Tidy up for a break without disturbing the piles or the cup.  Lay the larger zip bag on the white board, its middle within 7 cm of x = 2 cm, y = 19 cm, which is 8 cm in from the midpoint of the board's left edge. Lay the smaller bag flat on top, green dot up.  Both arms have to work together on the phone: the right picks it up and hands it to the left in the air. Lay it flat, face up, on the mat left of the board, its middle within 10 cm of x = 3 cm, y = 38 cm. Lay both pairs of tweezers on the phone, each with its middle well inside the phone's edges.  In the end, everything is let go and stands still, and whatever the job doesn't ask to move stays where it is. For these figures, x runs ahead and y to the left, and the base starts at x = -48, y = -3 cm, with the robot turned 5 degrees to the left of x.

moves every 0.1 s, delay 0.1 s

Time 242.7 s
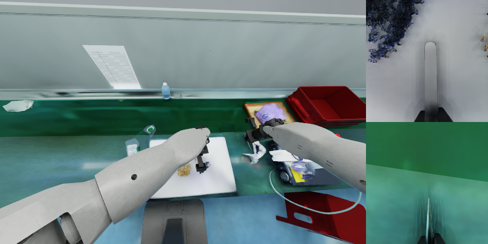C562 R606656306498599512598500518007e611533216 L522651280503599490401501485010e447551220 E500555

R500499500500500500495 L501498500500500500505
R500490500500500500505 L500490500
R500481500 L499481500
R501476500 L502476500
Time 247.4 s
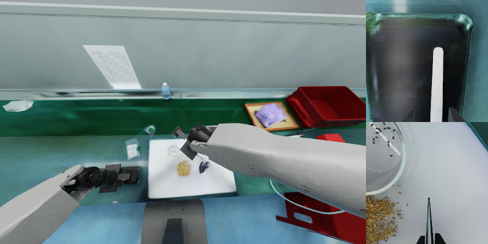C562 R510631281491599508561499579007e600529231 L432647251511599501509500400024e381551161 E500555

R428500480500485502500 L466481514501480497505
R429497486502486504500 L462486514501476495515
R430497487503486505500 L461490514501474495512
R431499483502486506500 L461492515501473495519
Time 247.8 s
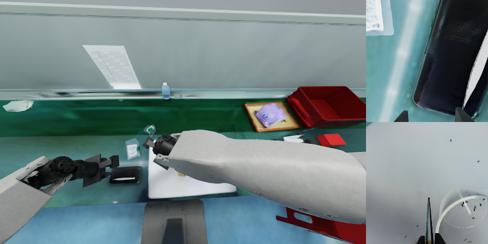C562 R483631273486599507544500590007e583533238 L418638259516598508539501408037e378549157 E500555

R431500480502486506500 L461492516501473495513
R431500481502486505500e453509506 L466492516502473494519
R433501482501486505500e451510503 L466493516503473495513e525514488
R441509482500486502500 L466493516504473495519e529516491
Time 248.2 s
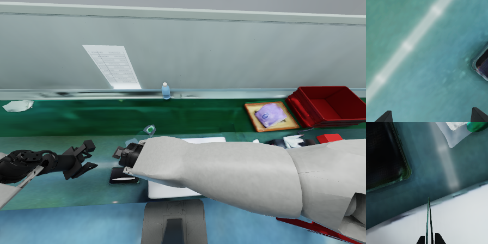C562 R456631267476597507526499597007e565535242 L399632267517597520572502430060e382551152 E500555

R450518479499486499500 L468493517504472495513
R460526482499486495500e445504498 L470493516503474495519
R464528488500486494500e443506492 L472493517504476496514
R471529489499488491500 L481495512503483498509
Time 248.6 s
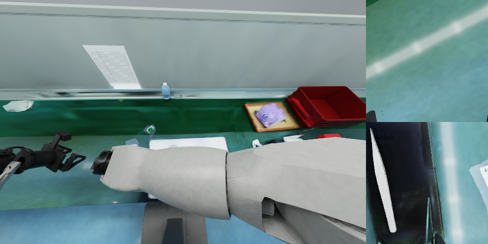C562 R438638261478598502507499600007e545537241 L382629274511594532593502463084e392557151 E500555

R477529485498489489500 L490496510502489498500
R483523491500492493500e458506484 L499499505501495498500
R486517496501496497500e474510482 Le511504502
R496514492 Le509503501
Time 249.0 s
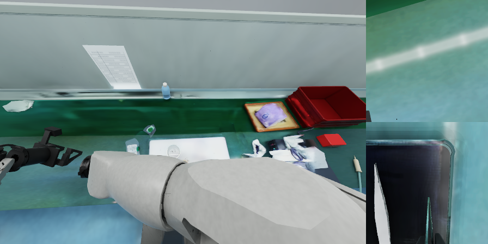C562 R429647259488599500495499600007e526539236 L377627277508593536597501477089e398560153 E500555

R505512494 L503500500
R505506498500499499518 L503499500
R503503499500499500518e504509489 L502499500
R503501500500499500512e504508490
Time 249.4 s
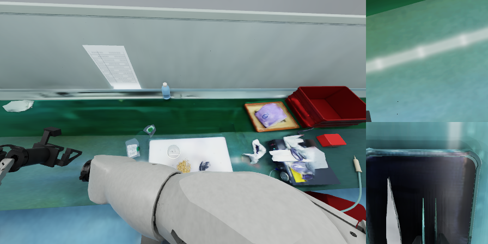C562 R428651257489599499494500600017e524542232 L377628276508593536597501477089e400561153 E500555

R505504496
R509508490
R505504495
R503502497
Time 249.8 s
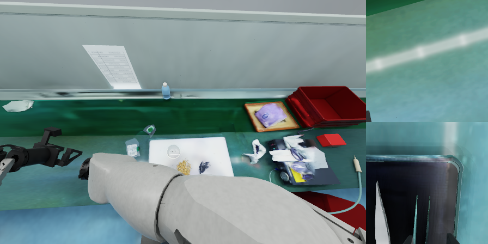C562 R427650258487599500494499600023e524543231 L377628276508593536597500477089e400561153 E500555

R503502497
R503502497
R503502498
R503501498
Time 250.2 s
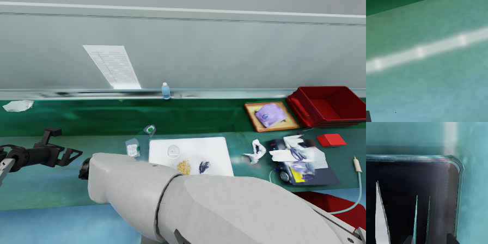C562 R427650258487599500493499600023e524543231 L377628276508593536597500477089e400561153 E500555

R503501498
R502501498
R502501498
R502501498
R502501498
R503501498
R503501498
R502501498
R502501498
R502495498 L503499501500504500500
R502489498 L506500502500508500500
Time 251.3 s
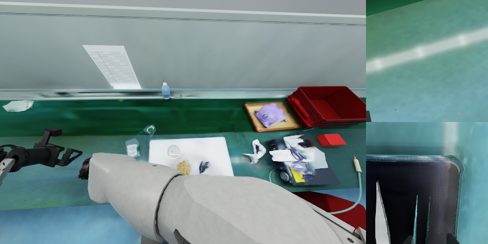C562 R428650258488599500493499600024e525543231 L378628276509593536597500477089e400561153 E500555

R508477503500502501500 L511501503499516501500
R509463514501503504500e534502504 L509500504499521502500
R522456524502506505500e547490518 L507498507500525503500
R535457532502509505500 L510498508500527503500
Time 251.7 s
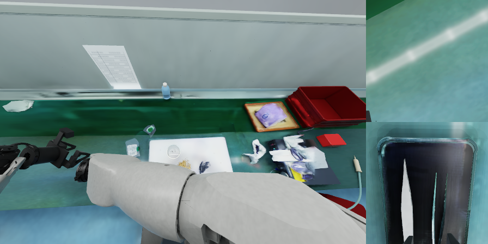C562 R431643255486599497496502600024e534543233 L386630277519593531588498453089e393558155 E500555

R552462538502509505500 L511498508499527503500
R557461549504511506500e571483513 L512498508499527502500
R565469546504513507500e575490499 L511498509500527502500
R573477538503513507500e579491491 L511498510501527503500
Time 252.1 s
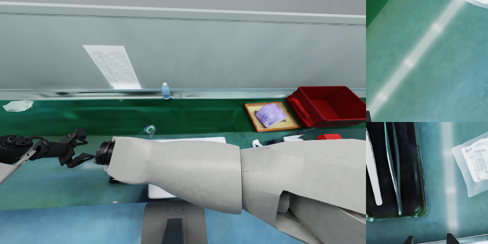C562 R447631268480598500507501600024e554537241 L394631279528594520562498422089e383552163 E500555

R579481535503513508500e581491484 L513498510501527502500
R583480538503514509500e582488481 L514498510500527502500
R588479540504516509500e583484477 L514498511501526502500
R593479541505516509500e583481473 L515498512501526502500
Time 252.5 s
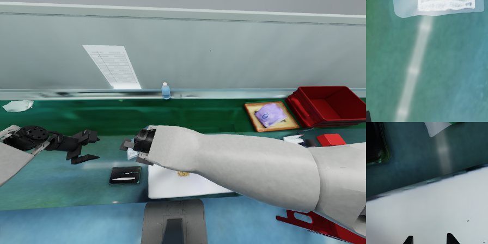C562 R468628276474597503519502598024e575535239 L402633281532595507526499403089e379549174 E500555

R598481534506517509500e583479467 L516499510501527502500
R602484527506517509500e583478461 L516499510501527501500
R606485520506517509500e582476455 L517498510501527501500
R610486517506517509500e580474450 L518499510501527501500
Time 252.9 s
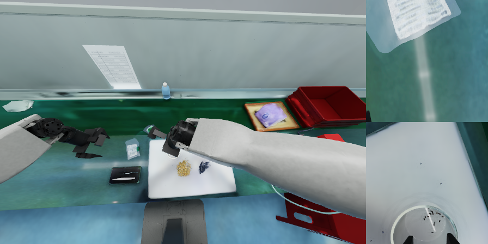C562 R491625285467594509532502595024e596531232 L408634284530595495486499401089e380547184 E500555

R613487516507518509500e577472446 L523500510501527501500
R616487515507518509500e573470444 L523500510501527501500
R614487514507518508500e566469444 L521500510502527500500
R612488512507518507500e559469445 L521499510502527500500
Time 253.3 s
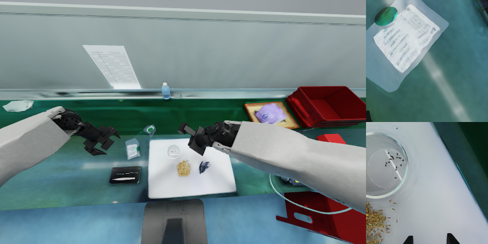C562 R517624289461591517545502589024e615526221 L417635286524596484448499415089e385547194 E500555

R594489509506515506500e546473455 L520500509501527501500
R573490507506511504500e534478465 L521500509501527501500
R541492506504506502500e518487481 L522500509502525500500
R511493505 L520500508502524500500
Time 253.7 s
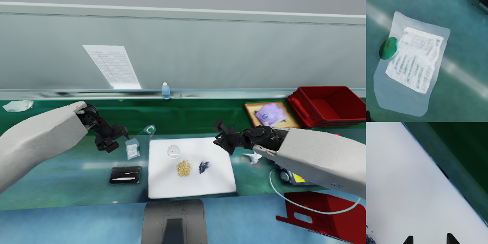C562 R547623291460587528559501581024e629519208 L425637289515596478418499442089e390546203 E500555

R490491506 L515500506501517500500
R489490508 L510499505500511499500e499489516
R493490508 L504499503500505499500e495489511
R497493507 L495495505
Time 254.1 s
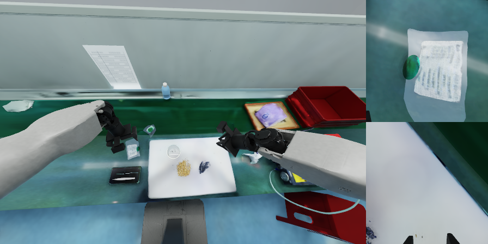C562 R548623290459587528559502580024e631518206 L433638290509597476407500464089e393545209 E500555

R499495504 L492494506
R499497502 L495498500
R499497502
R500497502
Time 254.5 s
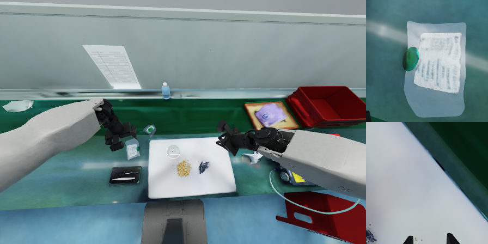C562 R547622291459587529559502580024e630518206 L432637292509597477407500463089e392544210 E500555

R500498501
R500498501
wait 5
L500507498
L500515496
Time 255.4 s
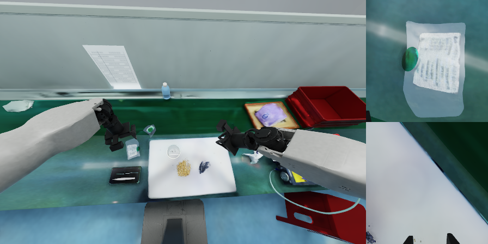C562 R547622291459586529559501580024e630518206 L431637292510597477407500463089e392544210 E500555

L501527493
L503535489e509500506
L508532489e509498508
L503521496
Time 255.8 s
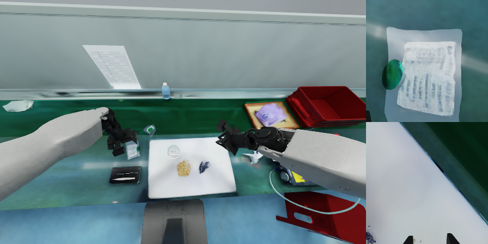C562 R547622291459586529559501580024e630518206 L430649287509596475407499464089e394545211 E500555

L502508505
L502502507
L502500504e499494507
L503499502e498494506
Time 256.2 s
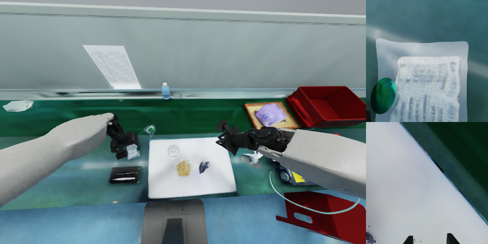C562 R547622291459586529559501580024e630518206 L430654287509596475407499463089e396545212 E500555

L502496504
L501496505
L502497503
L502498502
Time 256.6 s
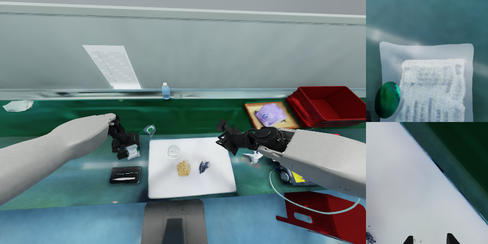C562 R547622291459586529559501580024e630518206 L431654287509597475407499464089e396544213 E500555

L502498501
L501498501
hold
L501499501
L501500502
L501501503
L499502503e501493509
L502503501e500492510
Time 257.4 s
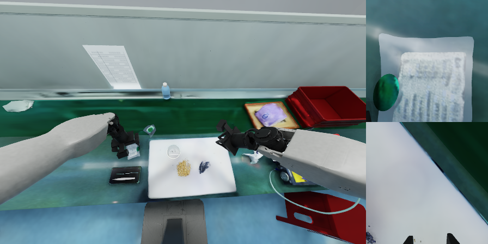C562 R547622291459586529559501581024e630518206 L431655288509597476407500463089e397544214 E500555

L501500503
L498500504
L498502502
L499503499
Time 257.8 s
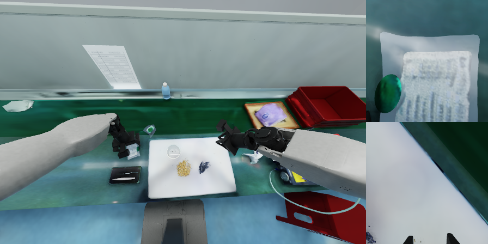C562 R547622291459586529559501581024e630518206 L431656288509597476407500463089e397542216 E500555

L501502499e499493507
L502501499500501500495e499493507
L499500500500501501495
L500500498500500500494
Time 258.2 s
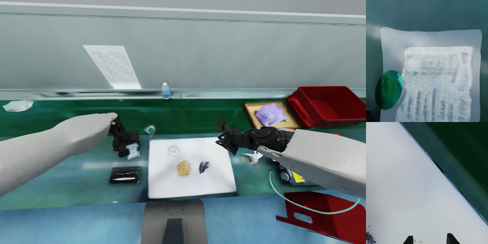C562 R547622291459586529559501581024e630518206 L431656289509597476407500464086e396541218 E500555

L500500498500500500494
L499501498499500500494
L500500498500500500494
L500499500500500500494
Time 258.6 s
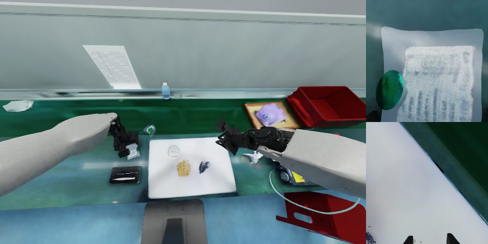C562 R547622291459586529559501581024e630518206 L431656289509597476407500463077e396541218 E500555

L499499499500500500494
L500499499500500500494
L500499499500500500494
L501499499500500500495
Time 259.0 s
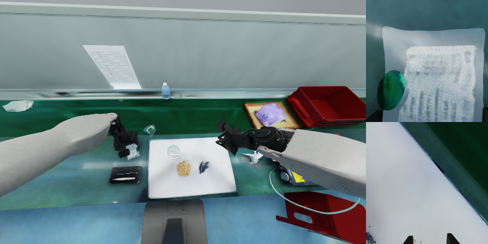C562 R547622291459586529559501581024e630518206 L431656289510597476407500463072e396541218 E500555

L501499499500500500507
L500491499
L500482500
L499477502
